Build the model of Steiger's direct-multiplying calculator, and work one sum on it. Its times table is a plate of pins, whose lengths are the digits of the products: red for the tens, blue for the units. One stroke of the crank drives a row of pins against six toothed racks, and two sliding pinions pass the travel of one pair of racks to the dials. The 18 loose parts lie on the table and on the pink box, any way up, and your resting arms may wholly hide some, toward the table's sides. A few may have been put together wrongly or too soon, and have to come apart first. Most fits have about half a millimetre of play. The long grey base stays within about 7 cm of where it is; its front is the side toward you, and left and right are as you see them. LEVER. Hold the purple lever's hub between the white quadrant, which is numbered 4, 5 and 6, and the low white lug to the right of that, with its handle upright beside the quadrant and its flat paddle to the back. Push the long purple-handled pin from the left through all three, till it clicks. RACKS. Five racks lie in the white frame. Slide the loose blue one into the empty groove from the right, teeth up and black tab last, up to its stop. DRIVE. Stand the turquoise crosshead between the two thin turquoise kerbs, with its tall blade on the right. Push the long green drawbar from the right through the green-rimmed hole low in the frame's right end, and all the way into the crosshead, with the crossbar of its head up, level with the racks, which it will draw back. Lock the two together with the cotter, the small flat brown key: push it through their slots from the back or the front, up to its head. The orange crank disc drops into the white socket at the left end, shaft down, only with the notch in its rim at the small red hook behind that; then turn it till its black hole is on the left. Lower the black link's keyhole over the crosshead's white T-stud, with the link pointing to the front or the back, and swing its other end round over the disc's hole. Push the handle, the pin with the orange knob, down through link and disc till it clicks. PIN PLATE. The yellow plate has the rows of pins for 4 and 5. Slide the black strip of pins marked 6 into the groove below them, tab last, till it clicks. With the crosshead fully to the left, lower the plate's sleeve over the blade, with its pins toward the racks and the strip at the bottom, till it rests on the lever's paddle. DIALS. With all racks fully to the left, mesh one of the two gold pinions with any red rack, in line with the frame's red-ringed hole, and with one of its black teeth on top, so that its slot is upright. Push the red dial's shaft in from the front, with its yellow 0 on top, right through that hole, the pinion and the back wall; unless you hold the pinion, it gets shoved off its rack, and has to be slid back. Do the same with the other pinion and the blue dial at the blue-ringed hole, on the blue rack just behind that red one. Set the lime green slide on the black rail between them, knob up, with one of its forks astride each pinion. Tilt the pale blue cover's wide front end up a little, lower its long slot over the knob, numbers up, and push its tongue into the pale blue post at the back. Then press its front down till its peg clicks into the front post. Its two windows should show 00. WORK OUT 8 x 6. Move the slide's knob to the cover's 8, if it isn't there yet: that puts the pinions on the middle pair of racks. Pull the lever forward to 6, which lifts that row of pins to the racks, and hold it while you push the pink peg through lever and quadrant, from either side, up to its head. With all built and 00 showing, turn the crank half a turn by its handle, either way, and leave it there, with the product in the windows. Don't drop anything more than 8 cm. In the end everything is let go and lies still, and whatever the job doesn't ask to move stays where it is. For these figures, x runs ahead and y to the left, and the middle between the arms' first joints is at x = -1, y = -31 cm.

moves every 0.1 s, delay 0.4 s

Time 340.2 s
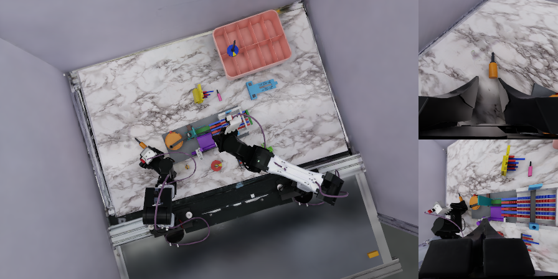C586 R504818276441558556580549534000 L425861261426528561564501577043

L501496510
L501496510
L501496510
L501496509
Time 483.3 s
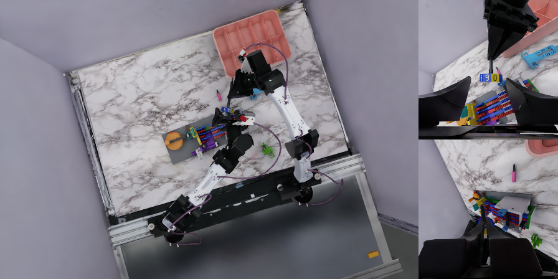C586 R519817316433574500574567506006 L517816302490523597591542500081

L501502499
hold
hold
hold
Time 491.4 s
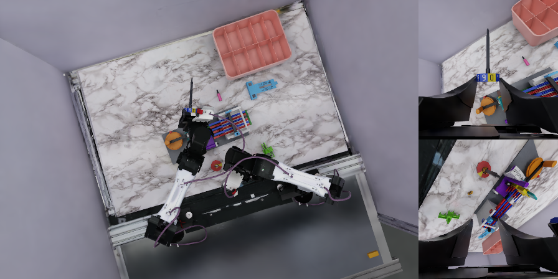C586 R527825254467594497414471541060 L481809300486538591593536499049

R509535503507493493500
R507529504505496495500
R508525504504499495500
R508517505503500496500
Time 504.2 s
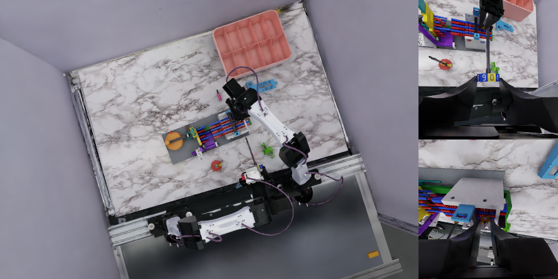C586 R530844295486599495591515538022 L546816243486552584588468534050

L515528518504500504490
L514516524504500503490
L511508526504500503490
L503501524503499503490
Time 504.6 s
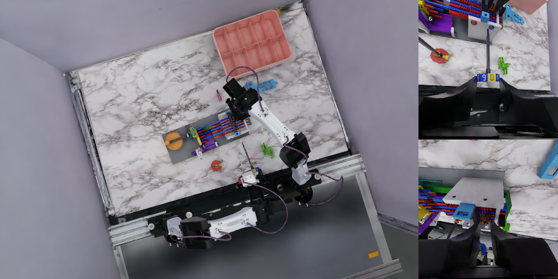C586 R530843295486599496591515538022 L546835240484551585587466537050

L499499519503500504490
L499499511503500505490
L499499506502501505490
L498500503502501505490
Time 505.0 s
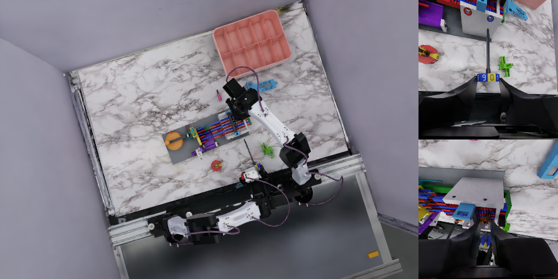C586 R530843295486599496591515538022 L549842246483550585586466537050

L498500502502501506490
L497500502502500506490
L496501502502500506490
L496501502501500506490
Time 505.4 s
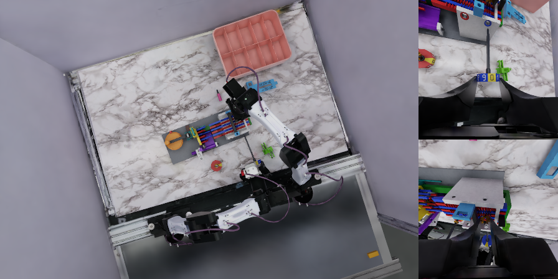C586 R530843295486599496591515538022 L550842248484550585586465537050

L497500501501500505490
L498499500
L499497500
hold
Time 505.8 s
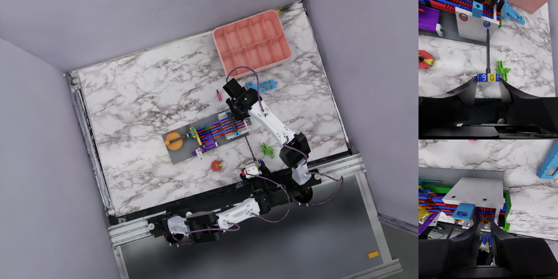C586 R530843295486599496591515538022 L550843249483548586587466536050

hold
hold
hold
hold
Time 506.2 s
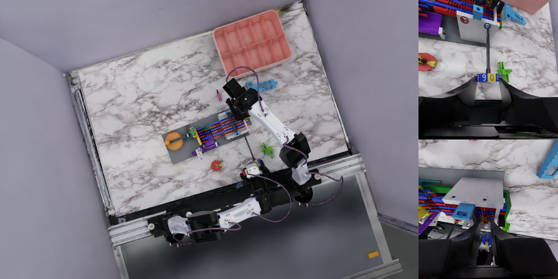C586 R530843295486599496591515538022 L549842249482547586588468536050

R499502500
R499503499
R499504499499499500490
R499505500
R498505501
R498506501
R498507500
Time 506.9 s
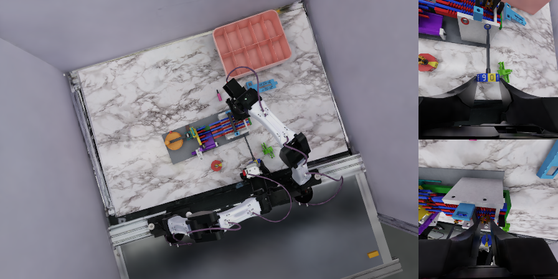C586 R531844295486599495591514538022 L549842249481547586588469536050

R499507500
R498506500
R498504501
R497503502
R498503501
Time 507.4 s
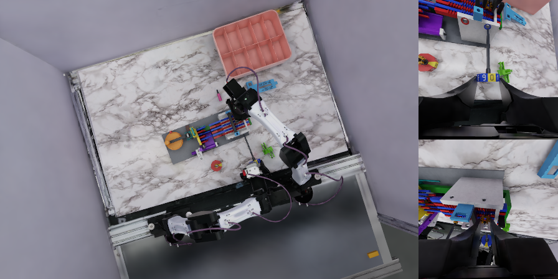C586 R531845295487599495591514538022 L549842249481547586588469536050

R498503501
R498503501
R499502501
R499502500
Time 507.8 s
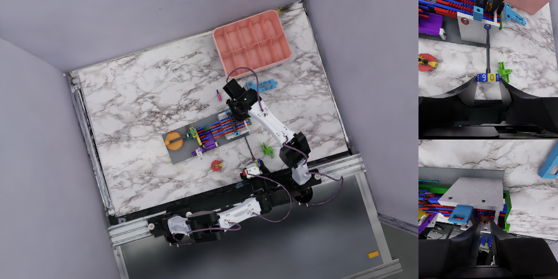C586 R531845295487599495591514538022 L549842249481547586588469536050

hold
hold
hold
hold
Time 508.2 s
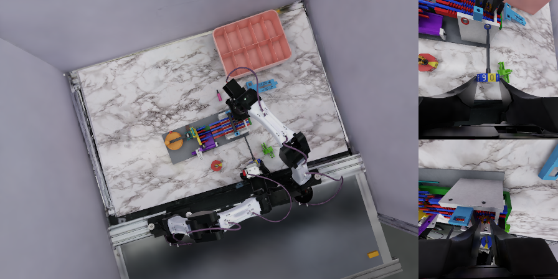C586 R531846295486599495591514538022 L549842249481547586588469536050

hold
R499499499
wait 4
L499501501
L498501502
L498501505
L498500507
L496500510
L495500512
L495501511
L494502508
L494502504
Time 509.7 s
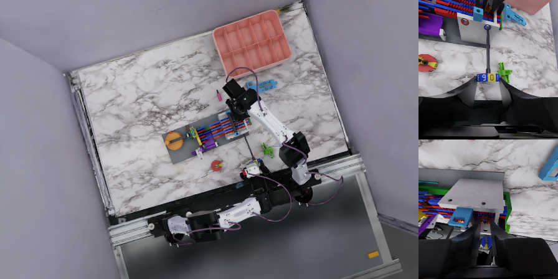C586 R531846295486599495591514539022 L548842250481547586588469536050

L495501502
L497498500
L498497500
L497497500
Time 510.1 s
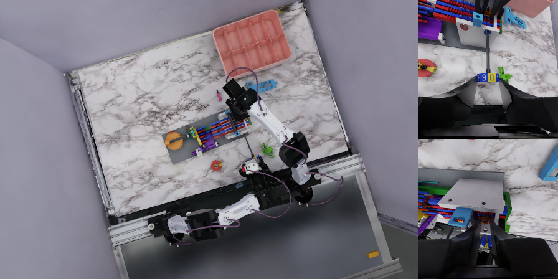C586 R531846295486599495591514539022 L547843253480546586588470537050

L497497500
L497497500
L498497500
L500497500
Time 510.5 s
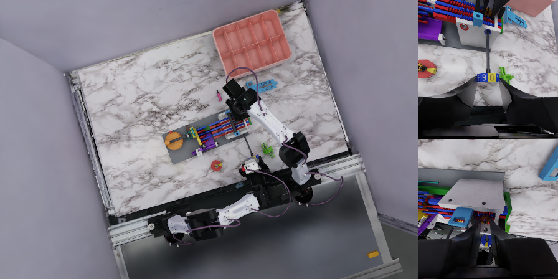C586 R531846295486599495591514539022 L547843254480546586588470536050

L501498500
hold
hold
hold
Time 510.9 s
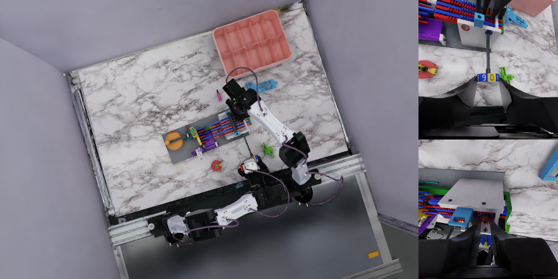C586 R531846295486599495591514539022 L546843254481547586588469536050

L500498504
L501498508500501500490
L499498514
L496498518
L495498521
L494499521
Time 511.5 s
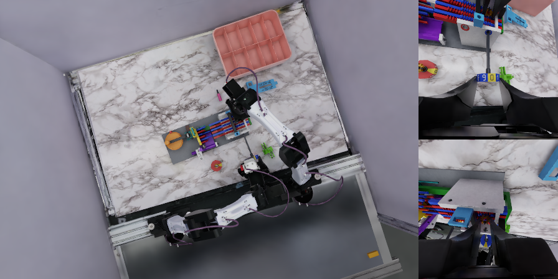C586 R531846295487599495591514539022 L547843254481547586588469536050

L496499520
L496499519
L496499518
L495500517
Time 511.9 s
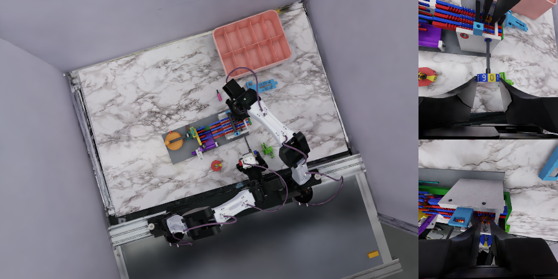C586 R531846295487599495591514539022 L544842260481548586588470537050

L496500513
L496500510501500500490
L497500506
L499500504
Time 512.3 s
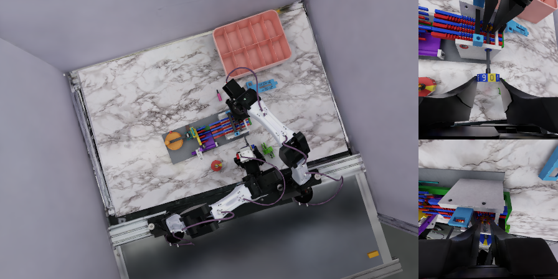C586 R531846295487599495591514539022 L542842265481548586588470536050

L499500502
hold
L499500502
L499500502
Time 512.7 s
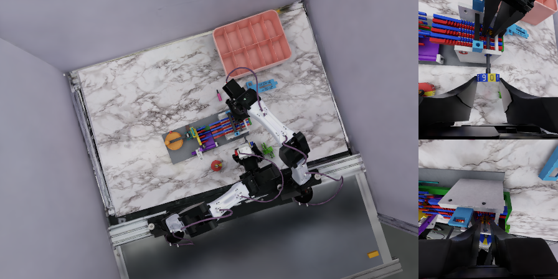C586 R531846295487599495591514539022 L541842268482548586588469536050

hold
hold
hold
hold
hold
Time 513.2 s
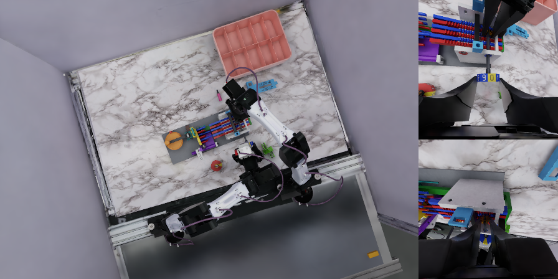C586 R531846295487599495591514539022 L541842268482548586588469536050

L500499504500500500506
L500499508500501500500
L498499512
L496499515
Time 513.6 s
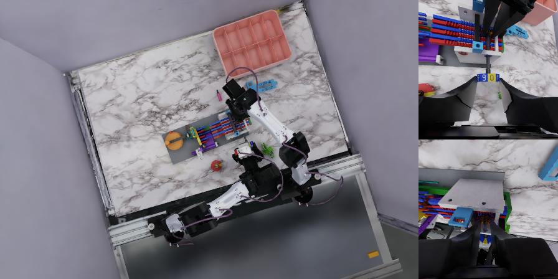C586 R531846295487599495591514539022 L541842268482548586588469536050

L496499514
L497500510
L499500505
hold
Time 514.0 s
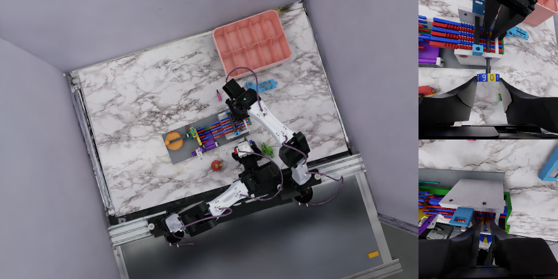C586 R530846295486599496591514539022 L540842271481547586588470536050

hold
hold
hold
L501500503
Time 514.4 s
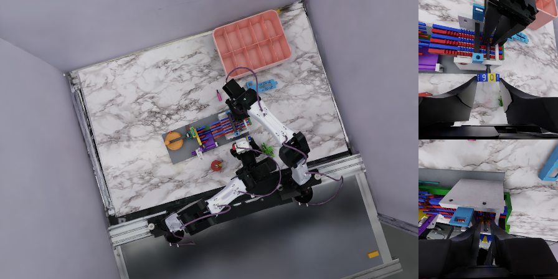C586 R530846295486599496591514539022 L538842274481547586588469536050

L500500507
L498500512
L497500515
L497500513
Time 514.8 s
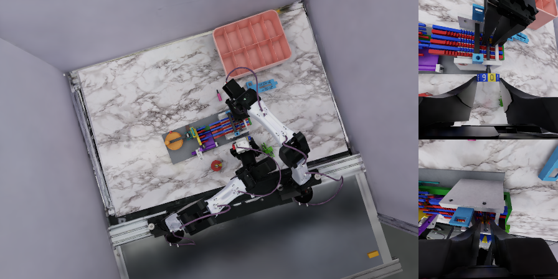C586 R530846295486599496591514539022 L538842274482547586588470535050

L496500511501499500500
L496500511
L496500511
L497500510
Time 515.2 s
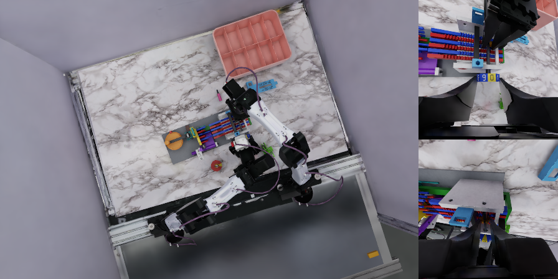C586 R530846295487599496591514539022 L537842276482548586588469535050

L496500510
L496500511
L497500510
L497500510
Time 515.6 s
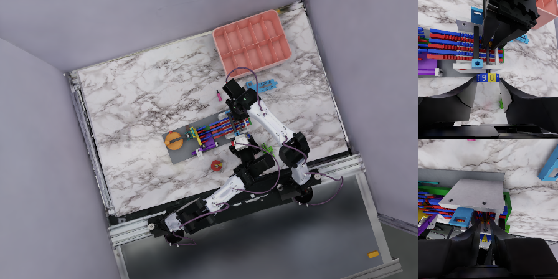C586 R530846295487599496591514539022 L538842276483549586589470535050

L497500510502498499500
L497499510502498499500
L497500510502498499500
L497500509502497499500
L497500509502497499500
